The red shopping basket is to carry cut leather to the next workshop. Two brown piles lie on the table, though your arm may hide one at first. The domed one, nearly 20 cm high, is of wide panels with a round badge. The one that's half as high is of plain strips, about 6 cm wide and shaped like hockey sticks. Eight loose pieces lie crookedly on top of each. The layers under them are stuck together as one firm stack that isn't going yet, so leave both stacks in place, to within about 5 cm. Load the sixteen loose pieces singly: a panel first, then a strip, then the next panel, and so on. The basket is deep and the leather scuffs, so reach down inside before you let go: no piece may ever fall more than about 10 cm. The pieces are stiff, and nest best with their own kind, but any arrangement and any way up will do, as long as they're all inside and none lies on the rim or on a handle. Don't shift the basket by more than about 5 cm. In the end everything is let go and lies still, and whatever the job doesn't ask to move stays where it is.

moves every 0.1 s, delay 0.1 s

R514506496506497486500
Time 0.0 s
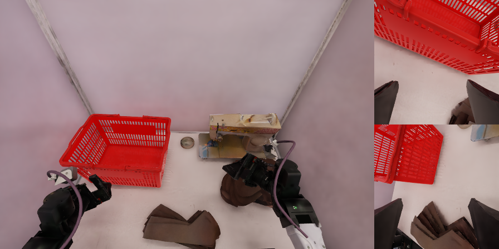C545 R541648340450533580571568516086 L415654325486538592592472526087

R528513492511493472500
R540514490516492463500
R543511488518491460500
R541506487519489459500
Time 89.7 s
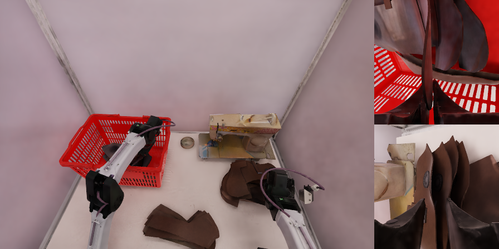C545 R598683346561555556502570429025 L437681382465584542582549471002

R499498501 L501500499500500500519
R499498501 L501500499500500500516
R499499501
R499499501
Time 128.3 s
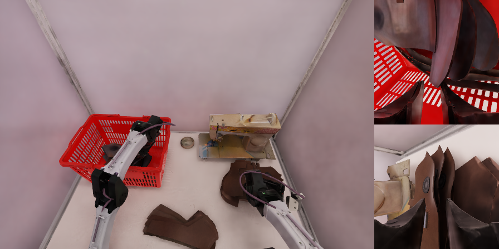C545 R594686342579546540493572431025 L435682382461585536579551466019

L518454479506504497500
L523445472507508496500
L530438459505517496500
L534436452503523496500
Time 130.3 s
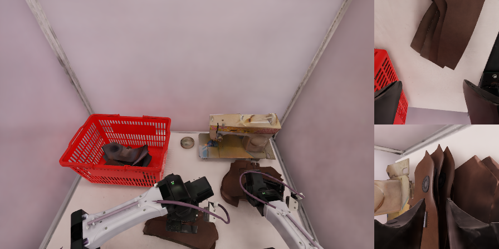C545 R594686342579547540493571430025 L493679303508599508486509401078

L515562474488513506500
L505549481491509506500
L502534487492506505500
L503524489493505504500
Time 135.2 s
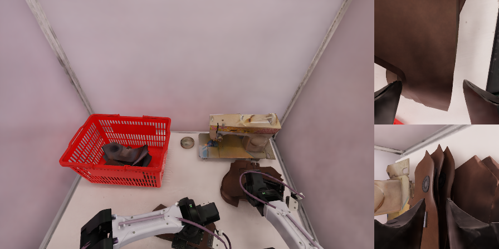C545 R594686342579547540493572430025 L495702296506600498473499404078

hold
hold
hold
L500500500500500501464
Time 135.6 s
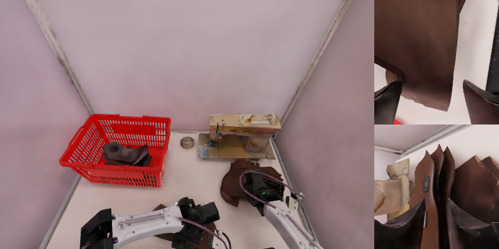C545 R594686342579547540493572430025 L495702296506600497473499404078

L500500500500500501464
L500500500500500501473
L500500500500500501486
L500500500500500501486
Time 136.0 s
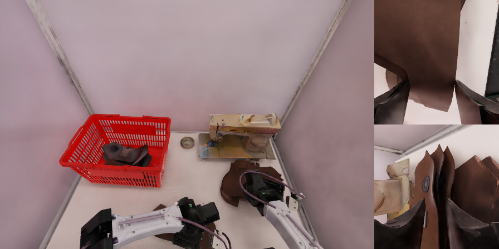C545 R594686342579547540493572430025 L495702296506600497473499404057

L500500500500500501486
hold
hold
hold
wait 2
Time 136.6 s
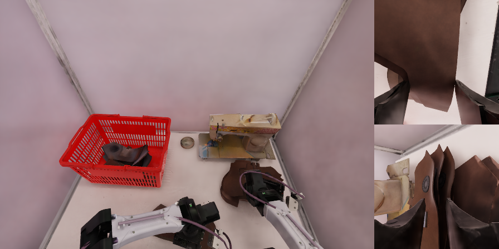C545 R594686342579547540493572430025 L495702297506600497473499404057

L499502500
L499502500
hold
hold
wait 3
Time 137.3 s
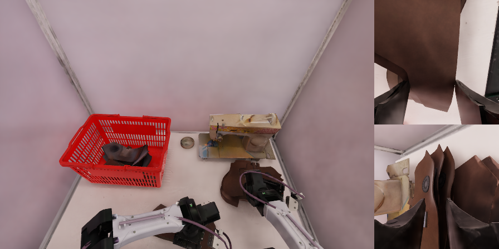C545 R594686342579547540493572430025 L495702296506600497473499404057

hold
R499499500503500499500 L495485497498499502490
R499497501505500499500 L490471494497498504490
R498498499507499499500 L490447504496488498490
R497497497508499499500 L489431513495478491490
R497495496509499499500 L484426523493468485490
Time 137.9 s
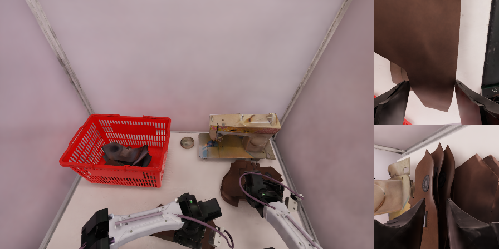C545 R593687342578546542493573432025 L495693298506600496477498403057

R497494497508499498500 L480423527493464481490
R498495498508499498500 L478426524493463479490
R498495497508500497500 L479430521493464479490
R498495497508500497500 L480436520492464479490
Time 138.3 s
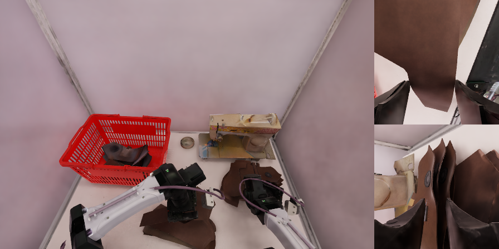C545 R592687341577543547495578438025 L489670311526597499516495401057

R498494497507499497500 L480440521492464478490
R498494497507499498500 L479443522492464478490
R498494497507499498500 L478445523492464477490
R496495497507499497500 L477447524492464476490
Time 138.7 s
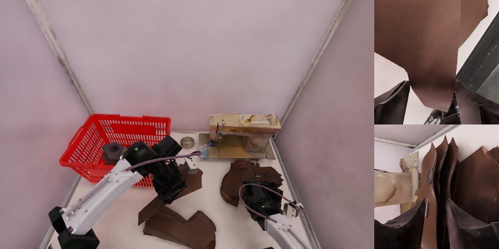C545 R590686341576540551496582442025 L483657321540592506546486412057

R496496496506499497500 L476450525492464476490
R496497496506498497500 L474455526491465477490
R497495496507498498500 L474457527491465477490
R496495496507498498500 L474462528490466477490
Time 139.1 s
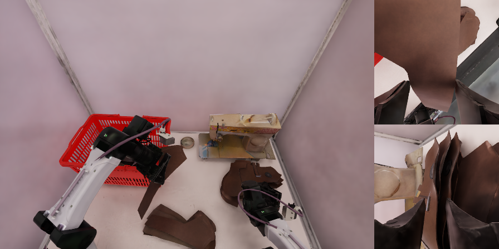C545 R588686340575536556498585448025 L472644334552583520574468441057

R495495496506498498500 L474468530489466477490
R494496496506497498500 L473473533488466477490
R495497496506497498500 L473476537488466477490
R494497496506497498500 L472479541488466478490
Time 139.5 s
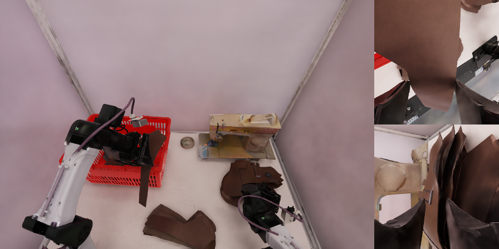C545 R586685339572533561500588453025 L460637344556576533583449476057

R494496497506497498500 L471480543489466478490
R492497498506496499500 L468483545490465478490
R492497498506496499500 L466485546491465478490
R491498499506495500500 L462490550492464480490
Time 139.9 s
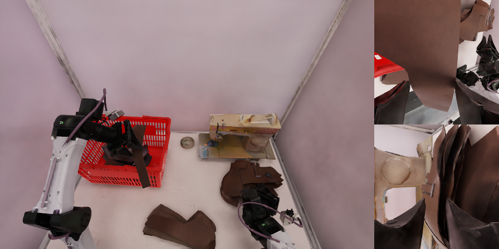C545 R584685338570529565501591458025 L449635355554573542577437510057

R490498501506495500500 L460495553493464482490
R489499502506494501500 L454507556492464486490
R487499504507493501500 L449518556491464490490
R486499505507492502500 L445537549489467498490
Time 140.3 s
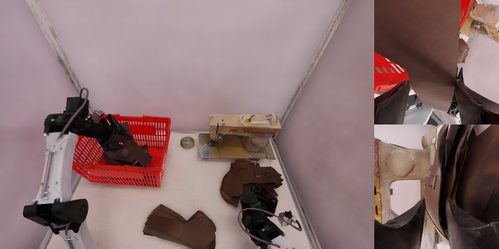C545 R580685339565526571502593464025 L433639370545573551555432549057

R484499506507491503500 L443552541487470505490
R484499506506490504500 L452567525483476512490
R482500506506489504500 L459578514479480516490
R483502506505488503500 L471585502477484517490
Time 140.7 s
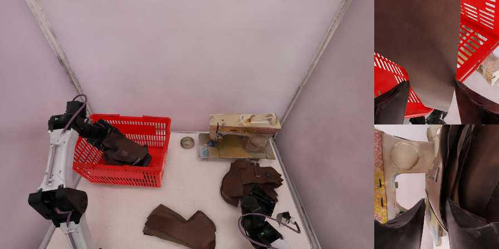C545 R578686339562523575502595469025 L421654377529583547544445571057

R483503506504488503500 L479587494476487518490
R485502505503490502500 L486576490480490516490
R488500505503491502500 L492563492484492514490
R490501503502493502500 L494544496490494510490
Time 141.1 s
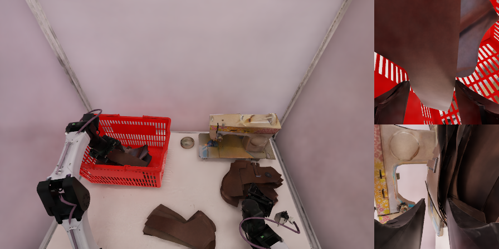C545 R575687340555522580502596472025 L415679373512596524542474587057

R492502502501494501500 L494532498494495508490
R493501502501495501500 L495519501498497505490
R495500502501496500500 L497512502499498504490
R495500502501496500500 L499507504501499503490
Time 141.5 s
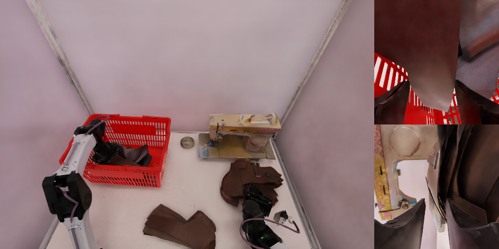C545 R574687341553522582501596474025 L413688371505599516540483590057

R495501501500496500500 L500506503
R495501501500496500500 L501506503
R496501501 L502506503
R498500501 L502504502
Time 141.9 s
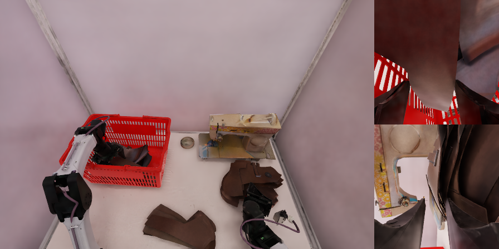C545 R573687341551521583502597474025 L413689371504599516540484590057

L501501502
hold
hold
hold
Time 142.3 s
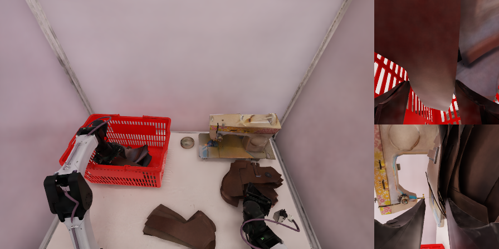C545 R572687341549522584503596474025 L414690372503599517540484590057

hold
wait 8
L500499499500500499514
L500499499500500499509
L500499499500500500508
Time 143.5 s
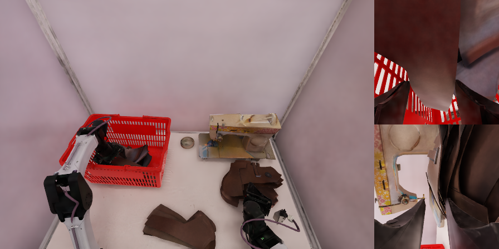C545 R572687341549521584503597474025 L414690372503599517540484590062

hold
hold
hold
hold
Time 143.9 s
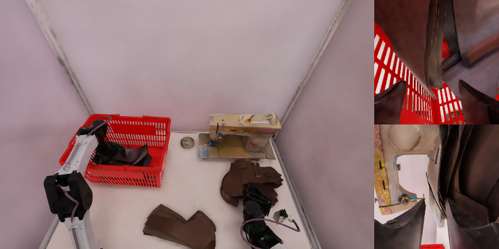C545 R572687341549521584503597474025 L414690372503599516540484590066

R501502502500501500500 L501481497500499500500
R503503505501502499500 L502464494500498500500
R504504507 L514444507509497501500
R503504507 L526432520517496503500
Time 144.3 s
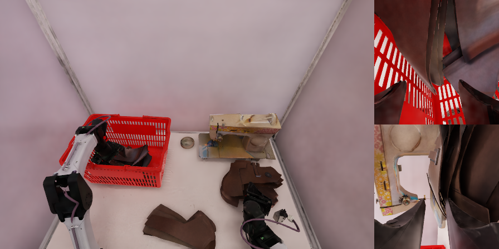C545 R573688342551521583502596474025 L414683372502598518539482591066

R501499506 L543432523523495504500
R498495504 L554429522527495505500
R497495503 L558428518530494505500
R497498502 L556425521534492505500
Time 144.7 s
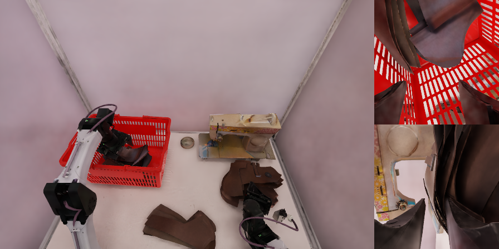C545 R574689343553521583502597474025 L428668375500594534540469586066

R498499504 L555425522537491504500
R500500506 L555427522538490503500
R502500508 L556427520539489502500
R502500510 L556429517539489501500
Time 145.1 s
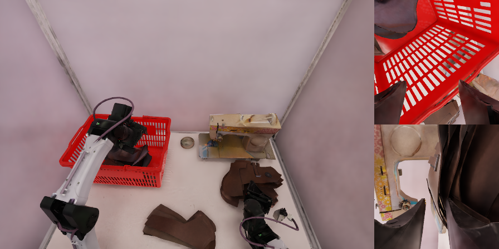C545 R575688344552520583502597476025 L449649377496579561541445573066

R502497511 L557432515539489499500
R501495513 L557432512539489498500
R500492513503498501500 L551440509534490497500
R499490513503498501500 L545445507530491496500
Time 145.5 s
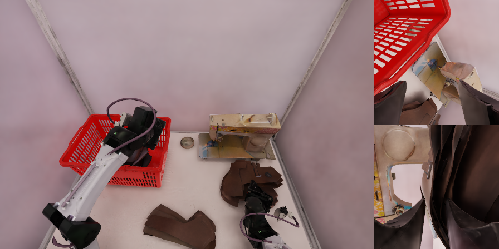C545 R577691346553522582503596472025 L471633376495556583540425553066

R497489511503498501500 L530458506523492495500
R497489509503498501500 L521467507518493496500
R496489507503498500494 L509477510512494496500
R496489507503499500494 L504484510509495497500
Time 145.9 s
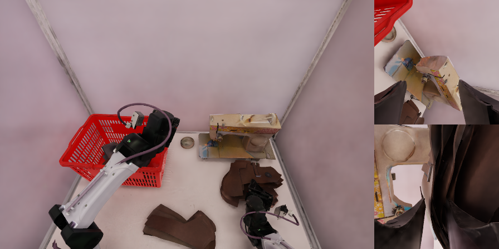C545 R578691347553522582503596473025 L482623375494540591538416539066

R496489506 L502489510506496498500
R496489506503499501500 L502491509505497498500
R497489505 L503492508505497498500
R498491505 L503493508505498498500
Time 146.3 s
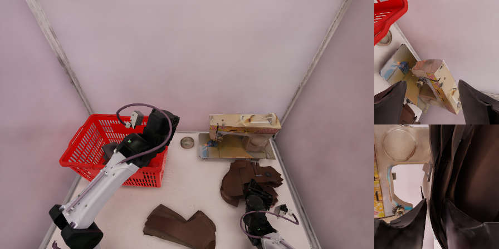C545 R577690348552521582503596473021 L482622376492538592536415538066

R498494503502499501479 L504494507504498498500
R498497501501499500479 L504497506
R499501500500499500482 L503501504
R500503499499500500483 L503502502
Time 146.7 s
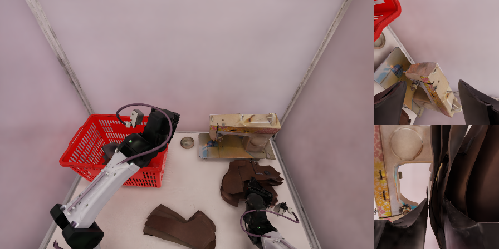C545 R577688349552519583502597476017 L483620378491534594534413535066

R500503499499500500484
R500503499499500500484 L500498499
R500503499
R501503499
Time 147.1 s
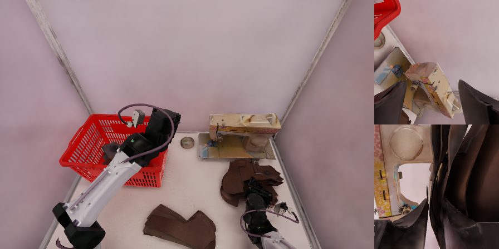C545 R577688349552519583502597476016 L483620378491534594534413535066

R500503499
R501503499
R499497496
R498491494
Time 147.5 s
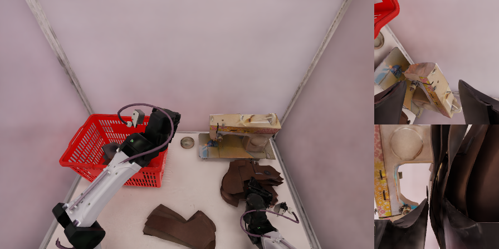C545 R577687349552519583502597476016 L483620378491534594534412535066

R497486492
R497482492
R500485494 L499502499
R503489496500503500490 L499502499
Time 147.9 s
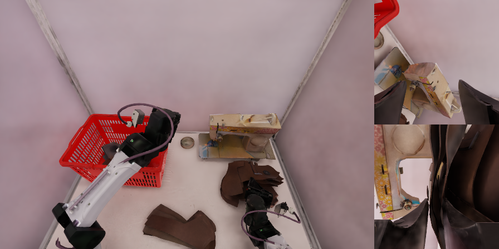C545 R574685347549521585504596474016 L483620378491534594533412534066

R505492498501504501490 L499502499
R504491500502504501490 L500502499
R504491500503504501490
R504491500503504501490
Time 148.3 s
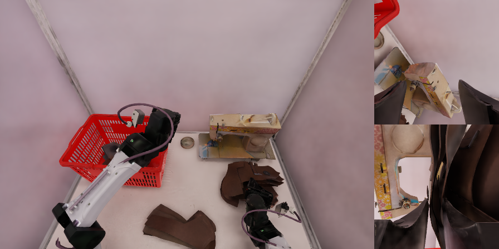C545 R574685346549522584504596472016 L483620378491534594534412535066

R504492500503504501490
R504492500503504501490
R504493500503503501490
R502495500
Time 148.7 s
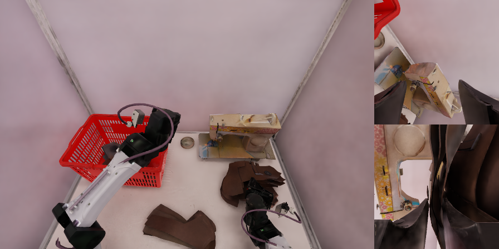C545 R575684346552521583504596473016 L483620378491534594534413535066

R500496501
R499496501
R499497501
R499497501
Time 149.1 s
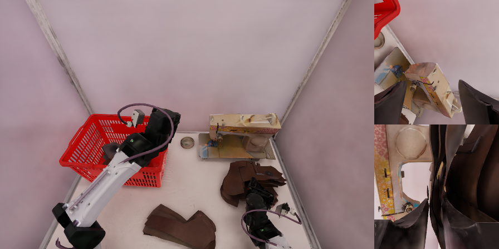C545 R576683346553521582503596473016 L483620378491534594534413535066

R499497501
R498498502
R498498502
R498498502
R499499501
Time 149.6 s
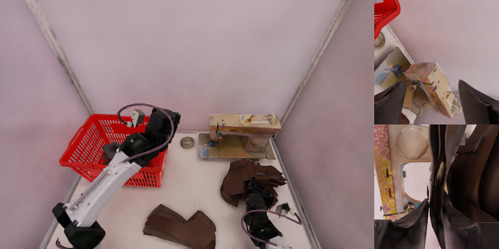C545 R576683346553520583503597474016 L483620378491534594534413535066

R498500501
R498501501
R498501501
R498501501
R498502500
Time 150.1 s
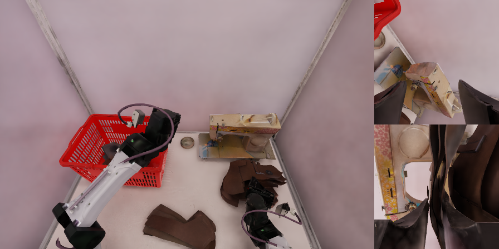C545 R576682346552520583503597475016 L483620378491534594534413535066

hold
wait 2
R502507502
R503513504
R504517506
